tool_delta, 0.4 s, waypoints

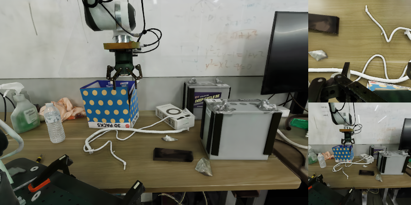R -126 181 665, 3 94 -34, -100 2 -3, 89. Camera 425, 0 34 94, 100 1 0

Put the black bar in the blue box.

R525457562522511439499
